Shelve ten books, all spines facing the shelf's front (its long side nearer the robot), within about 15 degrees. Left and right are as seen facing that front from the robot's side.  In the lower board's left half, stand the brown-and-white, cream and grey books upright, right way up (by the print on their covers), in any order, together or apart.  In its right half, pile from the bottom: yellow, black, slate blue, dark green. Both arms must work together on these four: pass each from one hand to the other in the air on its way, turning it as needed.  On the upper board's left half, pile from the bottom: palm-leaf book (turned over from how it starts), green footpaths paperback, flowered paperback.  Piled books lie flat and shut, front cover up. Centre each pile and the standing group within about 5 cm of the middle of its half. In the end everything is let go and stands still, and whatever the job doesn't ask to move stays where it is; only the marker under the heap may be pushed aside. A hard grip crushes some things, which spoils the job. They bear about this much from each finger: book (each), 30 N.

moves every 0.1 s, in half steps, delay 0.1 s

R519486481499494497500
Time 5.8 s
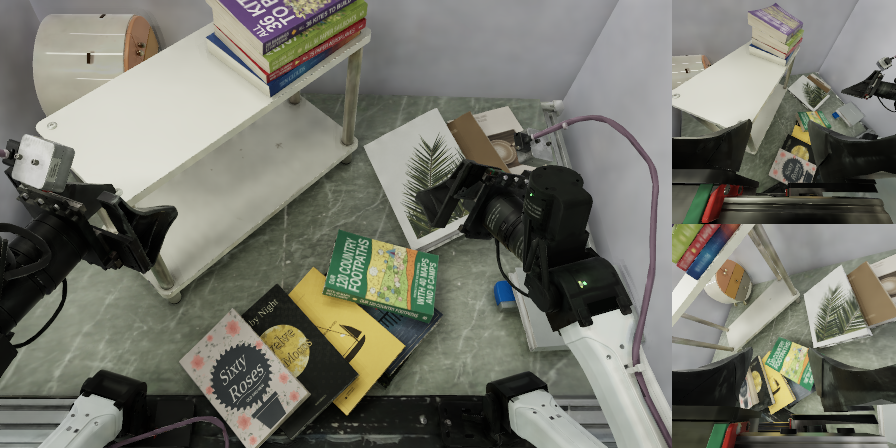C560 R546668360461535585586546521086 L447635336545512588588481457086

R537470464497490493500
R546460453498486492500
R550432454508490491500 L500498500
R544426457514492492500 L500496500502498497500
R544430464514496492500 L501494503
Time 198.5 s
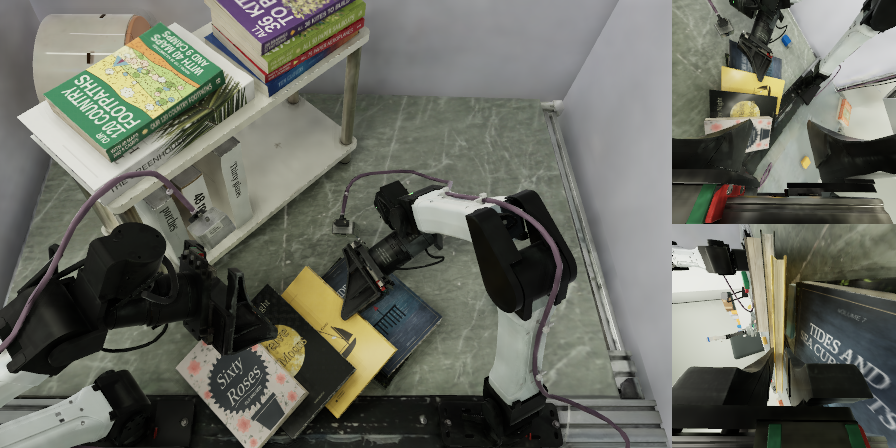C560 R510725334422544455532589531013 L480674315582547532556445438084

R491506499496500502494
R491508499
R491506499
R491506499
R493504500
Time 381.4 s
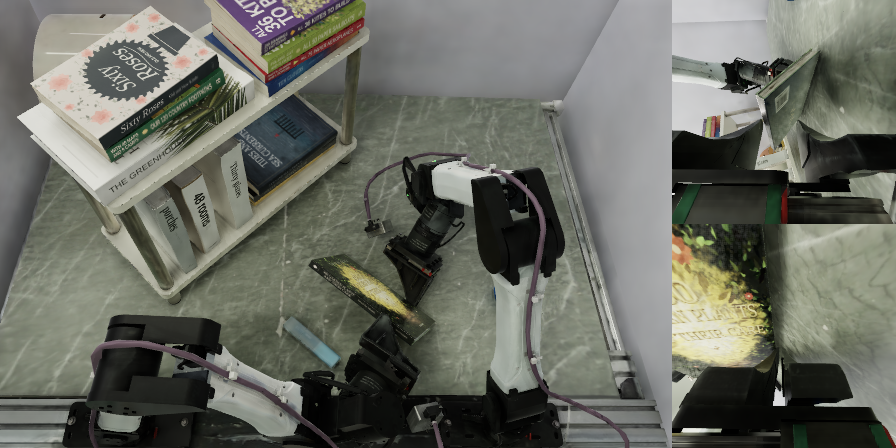C560 R542741346460575448549566557000 L528715325556529577484596475050

R493494489493502503500 L496574502479512522500
R493494489493502503500 L492582497477514526490
R493494489493502503500 L490590494476514527490
R493492489493502503500 L487598490474514531481
R493492489493502503500 L484608488472514534481
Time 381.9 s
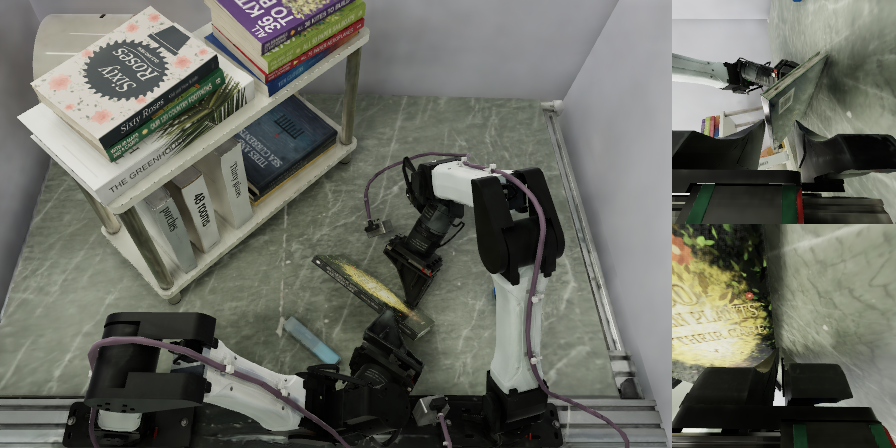C560 R542741346460575448549566557000 L529713327556530577486595473041

R493494489493502503500 L485610486472516534481
R495494490493502503500 L482618487472516537481
R495494490493502503500 L482622484474518538483
R495494490493502503500 L482626484474518538485
R495494490493502503500 L480630483474518538487
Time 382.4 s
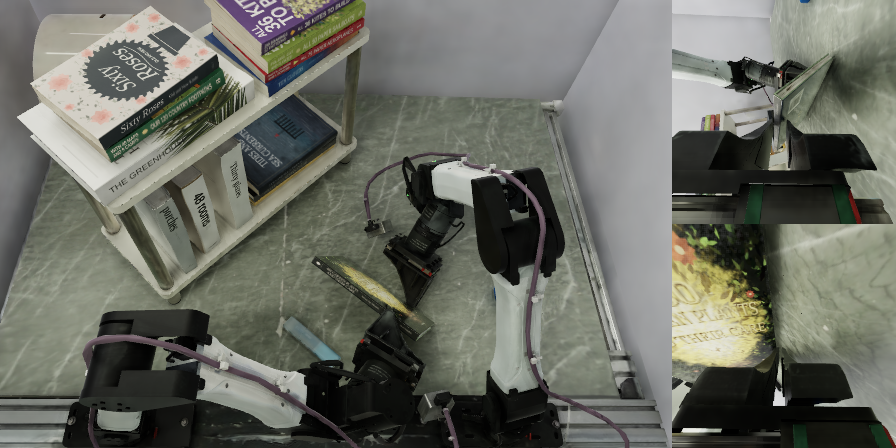C560 R542741346460575448549566557000 L530710327556529578489595472016

R495494490493502503500 L480630483474518538492
R495494490493502503500 L481630481474518538492
R495494490493502503500 L480630483474518538492
R495492490493502503500 L480630483474518538490
R495494490493502503500 L480630483474518538490
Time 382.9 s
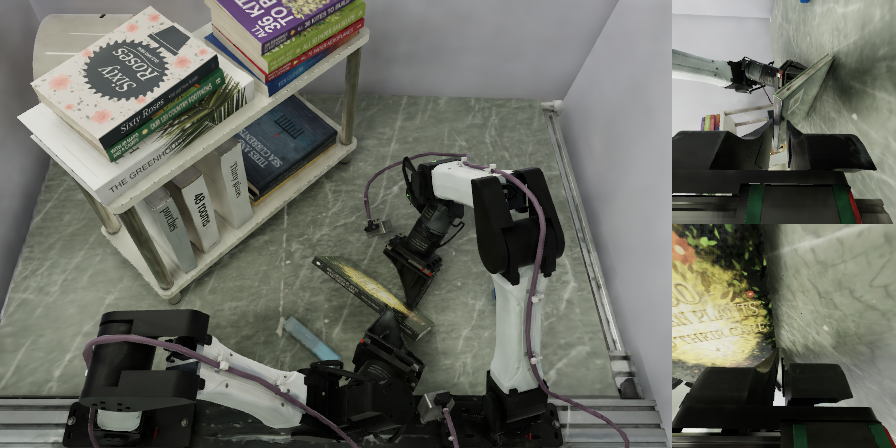C560 R542741346460575448549566557000 L530710327556529578489595472016

R495494490493502503500 L480630483474518538490
R495494490493502503500 L480630483474518538490
R495494490493502503500 L480630483474518538490
R495494490493502503500 L480630483474518538490
R495494490493502503500 L480630483474518538490
R495494490493502503500 L480630483474518538490
R495494490493502503500 L480630483474518538490
R495494490493502503500 L500500500500500500490
R495494490493502503500
R495494490493502503500 L500506500
R495494490 L498512499498502503490
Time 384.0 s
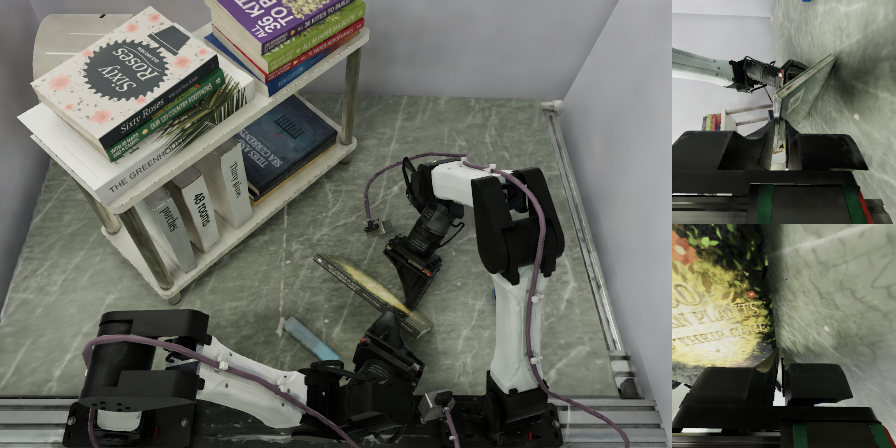C560 R542741346459575447549567557000 L530709327555528579490596473008

R497494493 L497520498496504507495
R499494494 L498524496496504507500
R501494498 L496528495495506508500
R501494498 L496528495495504508500
R501494498 L498530496495504508519
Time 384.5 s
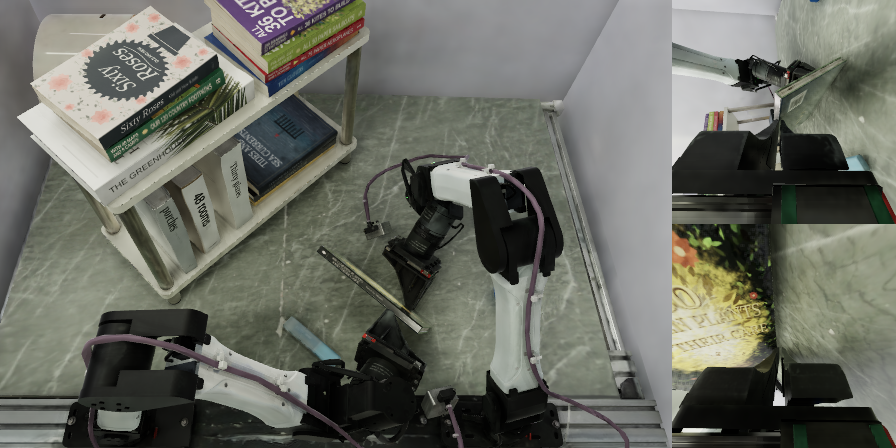C560 R541741345459573446548568555000 L530707328555526579492596474000

R501494498 L499530497495506508519
R501494498 L498530499495504508531
R504498505 L500520500499502506516
R505504510507498497500 L499520502500502504525
R507508516511498497500 L499514502501500503515
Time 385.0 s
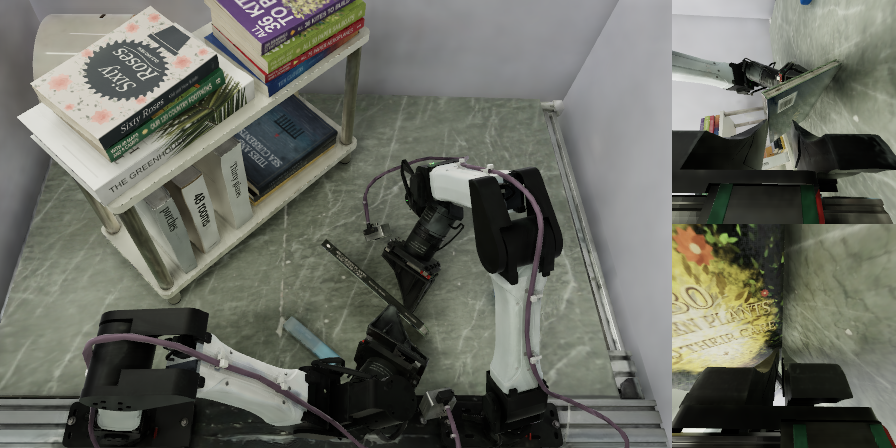C560 R540739343457570443548571551000 L530710328556530577489595471035

R507510516511498497500 L497512501501500503510
R508510517511498497500 L497504501
R508510517511498497500 L497502501
R507510516511498497500 L497502501
R507510516511498497500 L496502502
R507510516511498497500 L497502501
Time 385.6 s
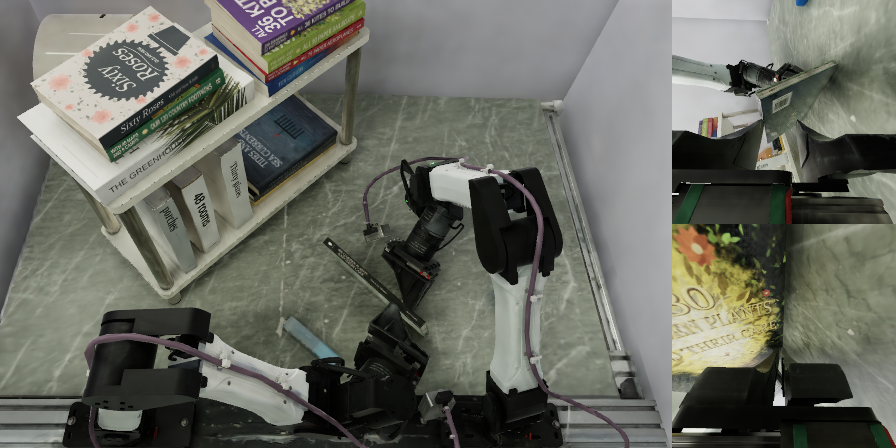C560 R540739343457570443548571551000 L531711328557531576488595471048

R508508514509498496500 L497502501
R507504511507498497500 L497502501
R505500508 L497502501
R502498504 L497502501
R501498503 L497504501
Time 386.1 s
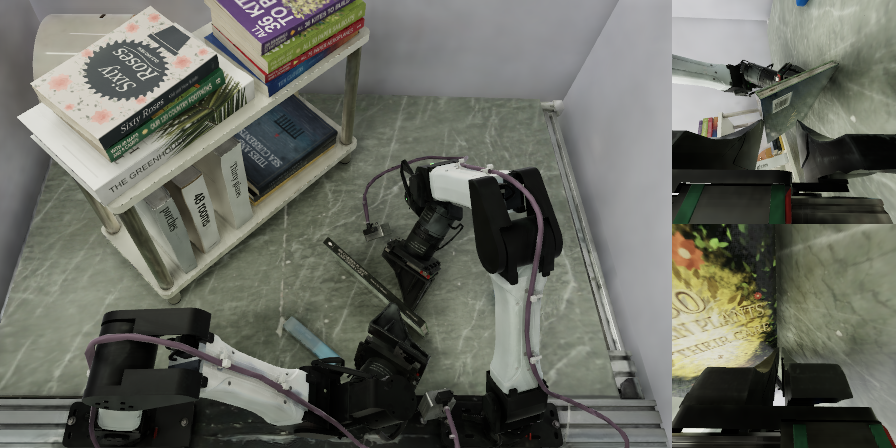C560 R541740344459572445549569554000 L531711328556531577488595471048

R501496503 L497504501
R499496502 L496504500
R499496502 L496504500
R499496502 L496504500
R499496502 L496504500
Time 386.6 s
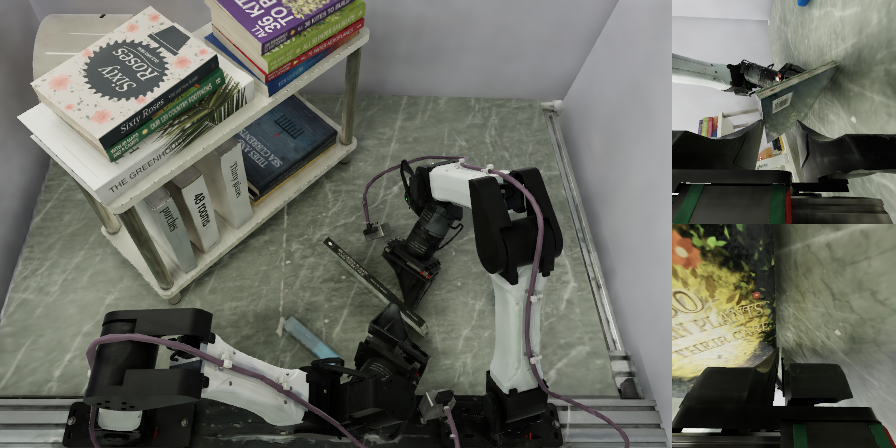C560 R541740344459573445549568554000 L531711328557530577488595471048

L498504499
L498502499
L498502499
L498504499
L493500496501498503500
L488496493
L487488490
L487482487
L489480491
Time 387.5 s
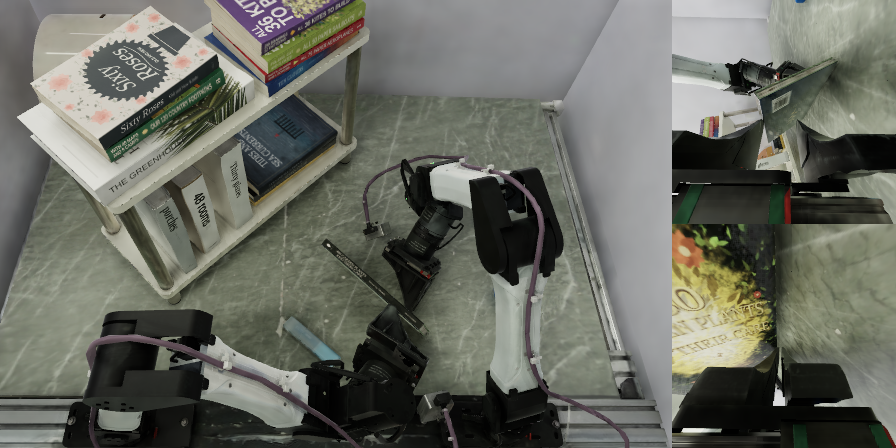C560 R541740344459573445549568555000 L529712327555531578486595472048

L494478494
L498476496498500492500
L500474496499500490500
L501474498499500490500
L504472498499500490500
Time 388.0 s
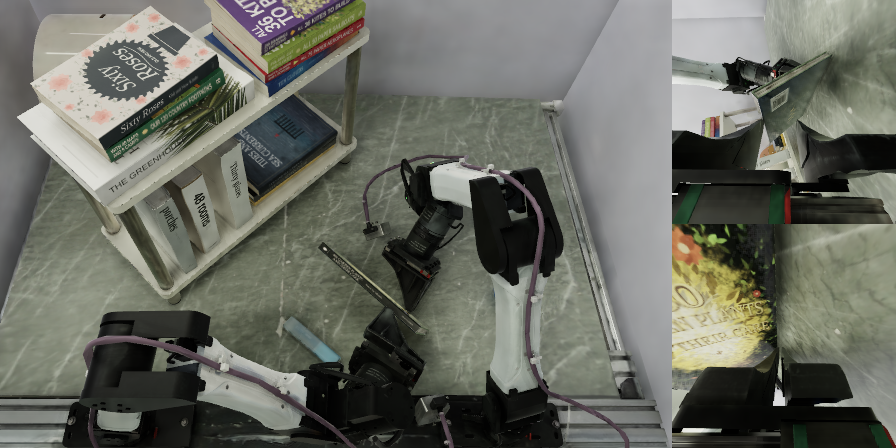C560 R541740344459573445548568555000 L528712326554532578483595472048

L504472498499500490500
L507472497499500487500
L508472498499500487500
L510474499500500488500
L510476499502500489500
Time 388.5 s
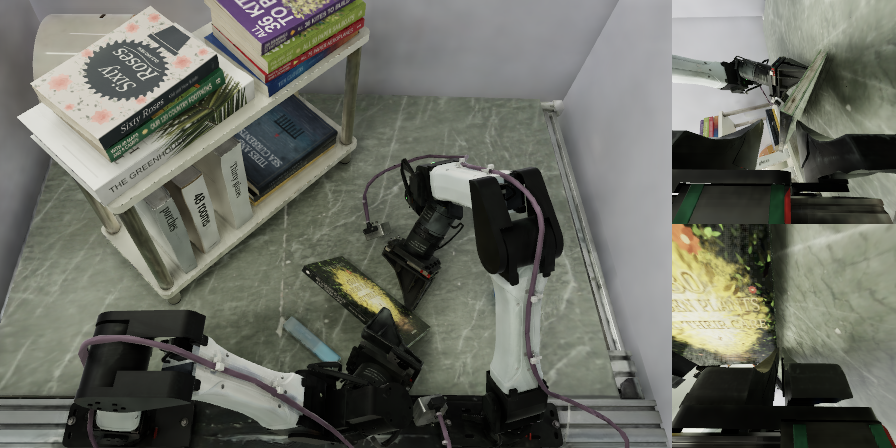C560 R541740344459573445549568555000 L527712326554533577483594471048

L509476501502500489500
L509476501501500491500
L509480501501500491500
L507486500
L507492500
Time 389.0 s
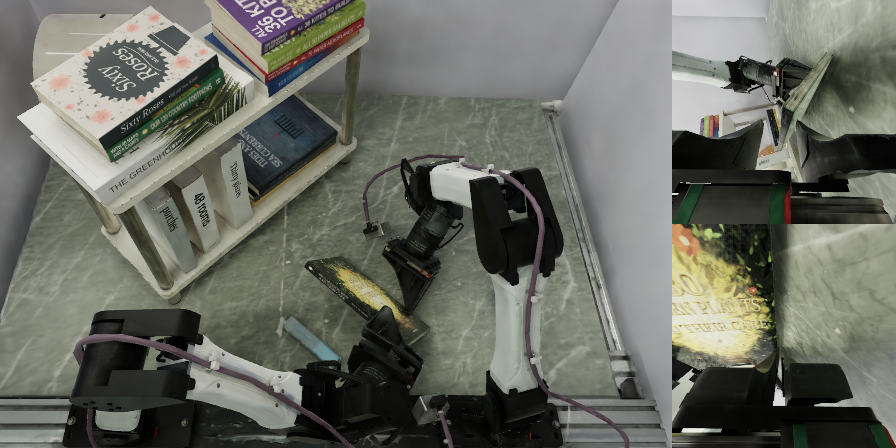C560 R541740344459573445549568555000 L528710326555532577486595471048

L504496500
L503498499
hold
hold
L501510498493504515500
L497522498485508528500
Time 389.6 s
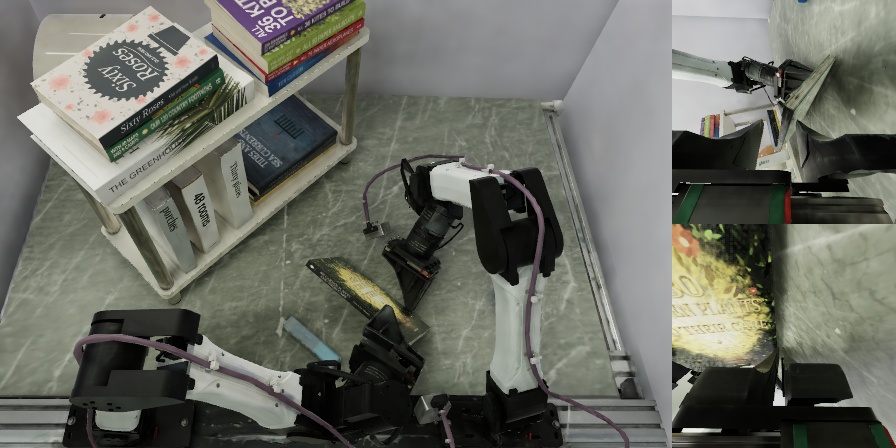C560 R541740344459573445549568555000 L528709326556531577487595471048

L495528497477512540500
L489534498470516548500
L484536499467516550500
L482536498464516550500
L486534500465512544500
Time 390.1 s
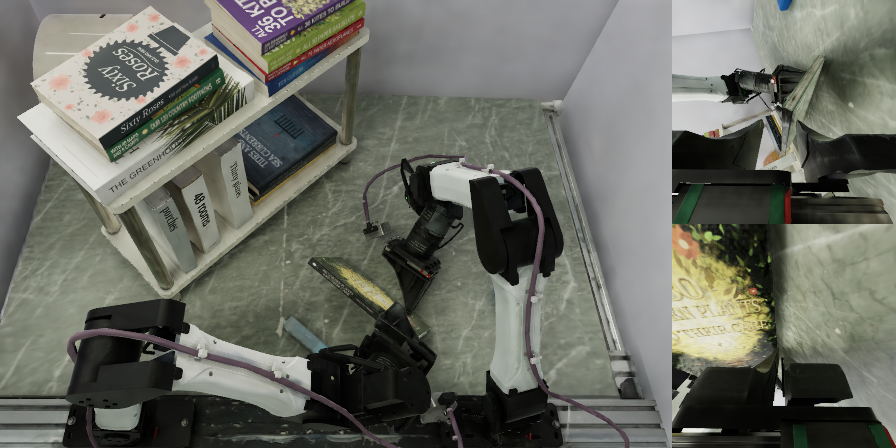C560 R541740344459573445549568555000 L531708326554550568468587462048

L491530504468508536500
L491540506473504532500
L490556508475502532500
L489568510478500531500
L487572509482500529500
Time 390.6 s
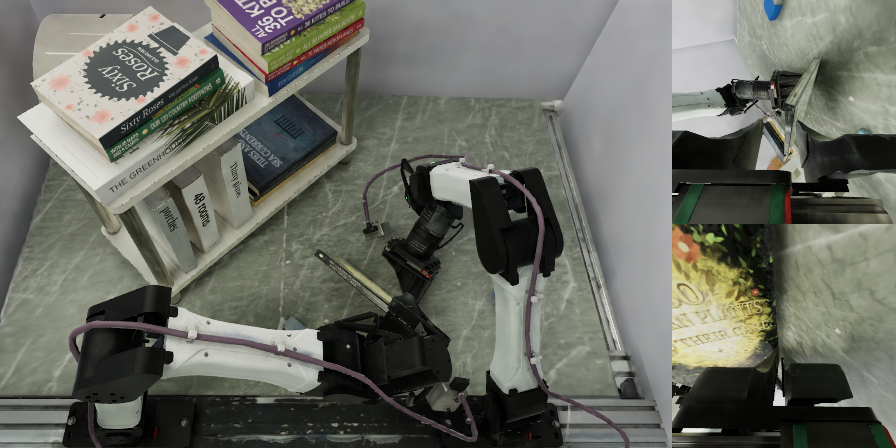C560 R541740344459573445549568555000 L534705328552561559460579454048

L479568503484498525490
L474564496485498524490
L472562492485498524481
L472562492485498524481
L472560492486498522481
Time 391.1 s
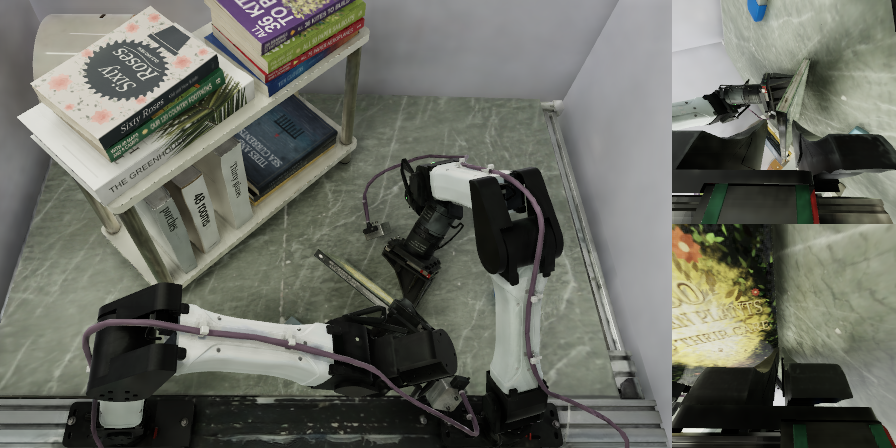C560 R541740344459573445549568555000 L534710328548568555454573449025

L474556493487498520483
L477552495490498520485
L478552498490498520486
L478550498493498519491
L479550499493498519491
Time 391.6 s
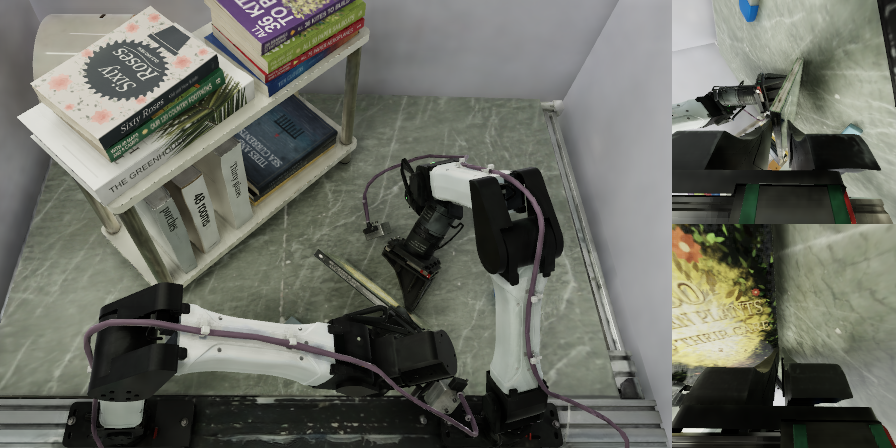C560 R541740344459573445549568555000 L533710327547570553453571447019

L481550500494498517491
L481548500494498517490
L481546500495498516490
L481546500495498516490
L481546500495500516490
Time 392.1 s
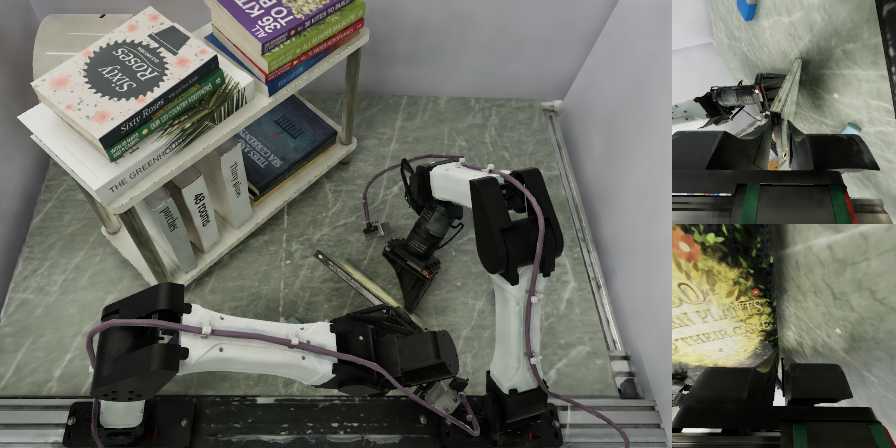C560 R541740344459573445549568555000 L533711327546571553453570447018

L481546500496500514490
L481546500496500514490
L481546500496500514490
L481546500496500514490
L481546500496500514490
L480546502496500514490
L480546502496500514490
L480546502496500514490
L500500500500500500490
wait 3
R502498497 L493508496492502509490
R501496494498498499500 L486514492484502518490
R507486497 L488512493481502523490
R511474502496498500500 L489510495479502522490
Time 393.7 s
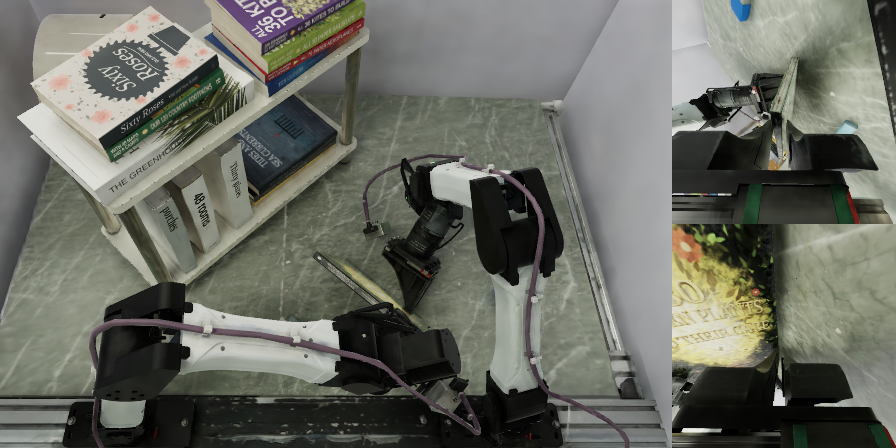C560 R541740344459573445548568555000 L533711327542576549449565443016

R518462509 L489508495480502521490
R519454514 L487506494480502521490
R523456519500498500500 L491496499484502518489
R521462523503498499500 L489494498484502518494
R518472516 L483484494488502516494
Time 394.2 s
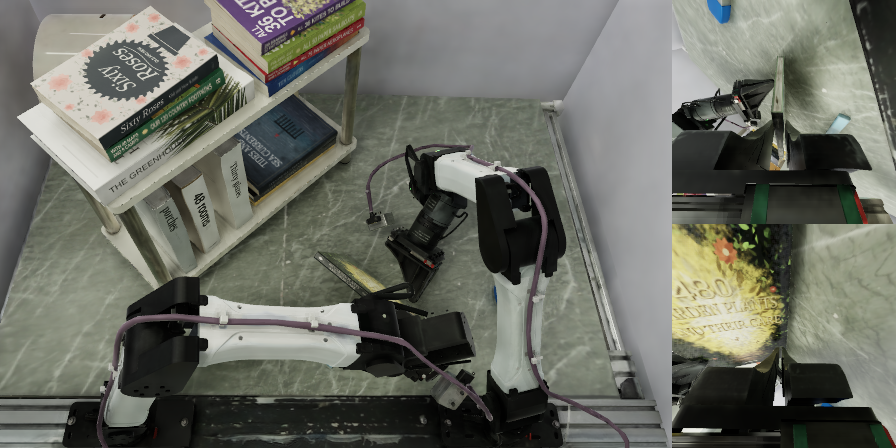C560 R542734347458572445549569553000 L533712327534584541444554437014

R516482508 L478476491492500514494
R515490502 L475468487495502511490
R515494502 L478464486499500506490
R514496504 L485460490
R514496504 L490456494
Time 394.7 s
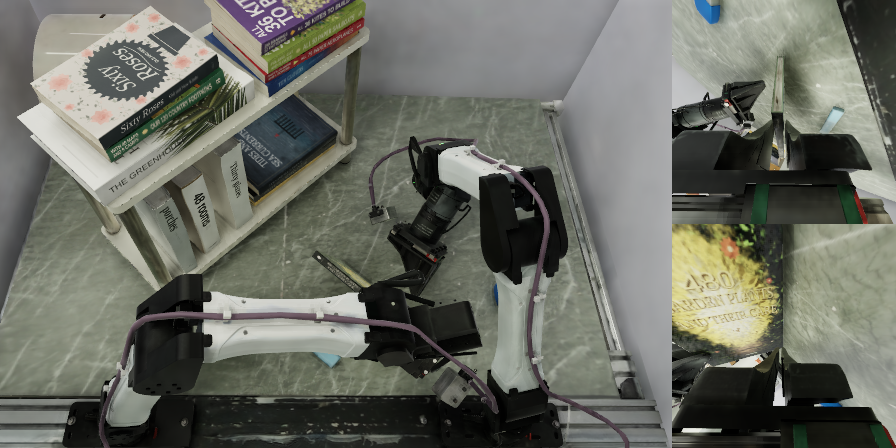C560 R543732348457572445549570553000 L531710326529589535441546434014

R514498504 L494450494505502496490
R512498503 L498448496508502495490
R508500503 L499448494509502494490
R504500500 L498448496509502494490
L498452499509500494490
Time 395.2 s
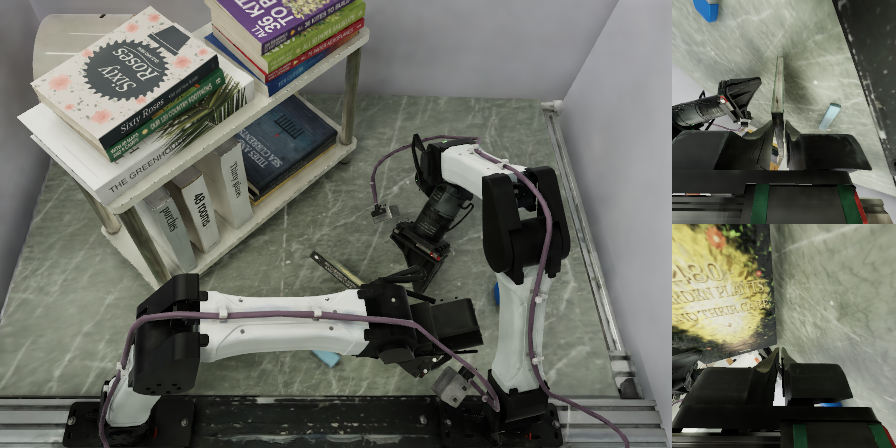C560 R544731349459573445548568555000 L531708325528590534440544433014

L497456501509500494490
L498456499509500494490
L500458500509502494490
L500458500509502494490
L499460502509502494490
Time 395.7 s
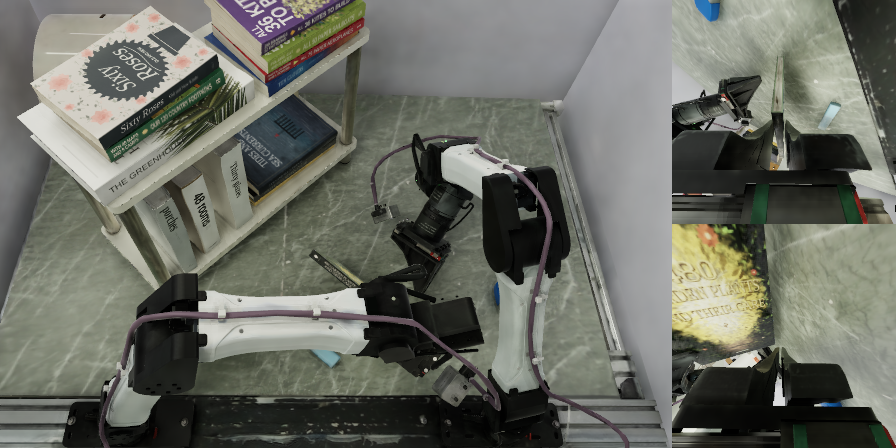C560 R544731349459573445548568555000 L531707325528590534441544433014

L499464502509500494490
L495468504508500495490
L496470507508500495490
L497478508507500497490
L500490507
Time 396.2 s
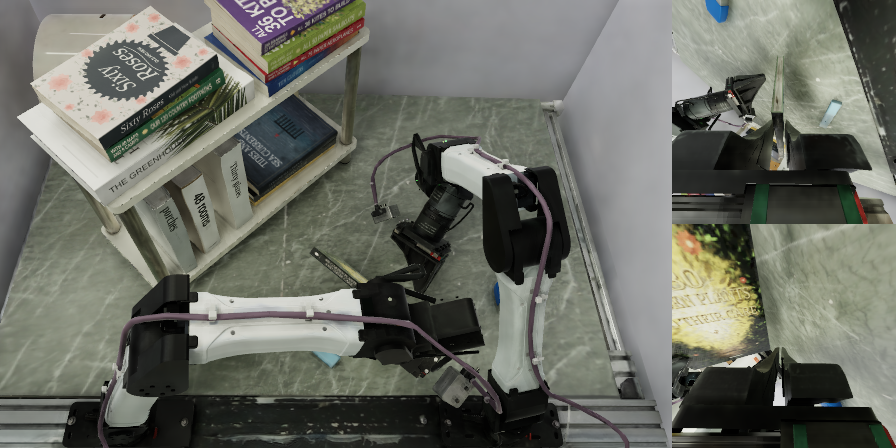C560 R544731349459573445548568555000 L531703325531588536441547434014

L500502504
L502508501
L500510500
L500510500
L501510498
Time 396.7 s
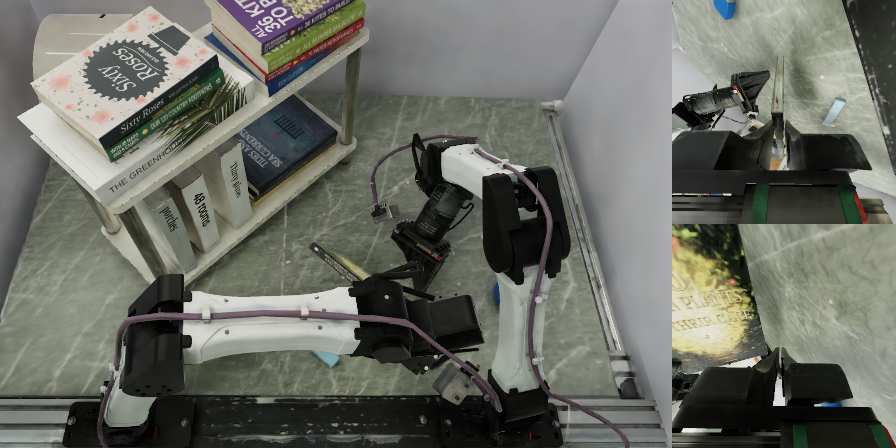C560 R544731349459573445548568555000 L531702325531587538442549435014

L500508500
L500508500
L500508500
L500508500
L500508500
R504478517514506497509 L506506499
R508454536526514493509 L509502496500498500490
R511450540529514492508 L510502495
R515440552536518492509 L502504497500498504490
R517440560539518491508 L492510495499498509490
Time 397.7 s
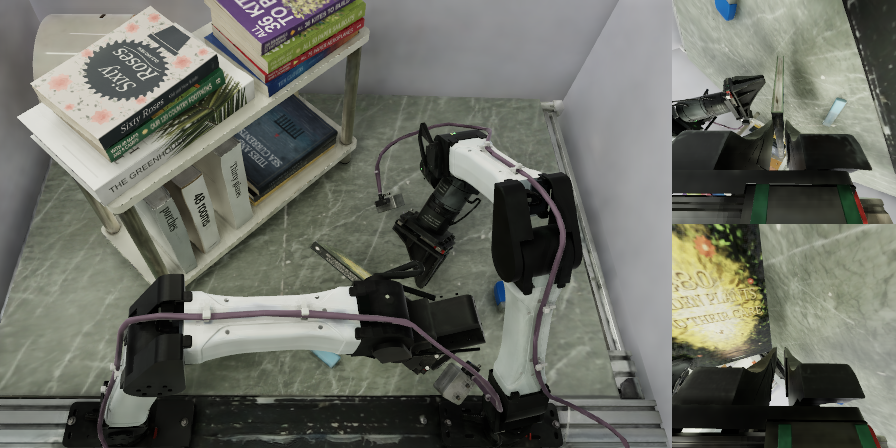C560 R545725351458578454551562559009 L531701325532587538442549435014

R516454554533516492506 L486512496498498511490
R517444560540518492509 L489480503497486501490
R518436565546520491508 L494448510496474488490
R523426573551522490514 L491434522495464478490
R523418580553524491509 L484440533493456474490
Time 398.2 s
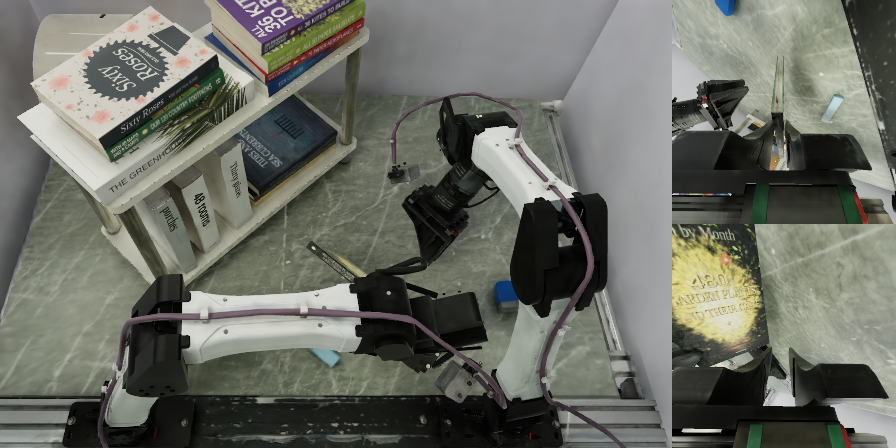C560 R547711358457588479559545567025 L531695325533587538447550432014

R519438571543520491506 L475466532493462481490
R520442569540520492509 L467468538493458481490
R521442568541522490508 L466462540493456477490
R521448565538520493506 L471458531495462478490
R522434570546520494509 L470450533495460474490
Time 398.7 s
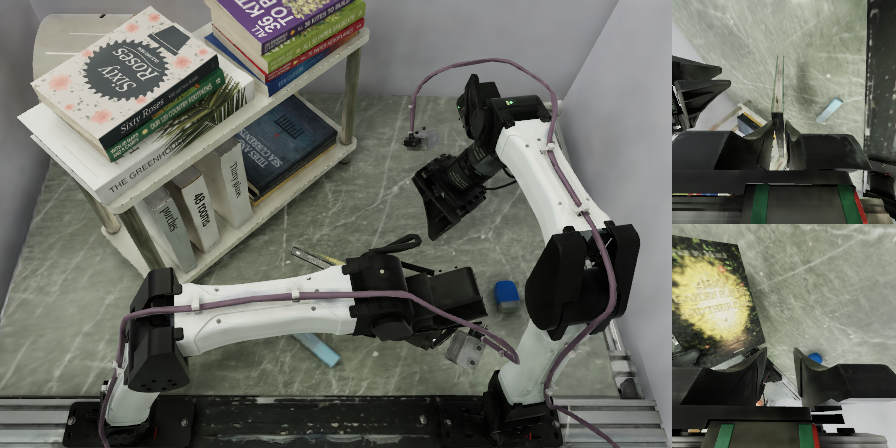C560 R550700365459591500566530569040 L528694330531586541464550421014

R522424575549522493508 L468448536495458471490
R519436571544520494506 L473452532495462474490
R517436567543518496500 L470450538495458471490
R515440559539514498500 L468452539496454469490
R512456552530512497500 L465452542493448465490
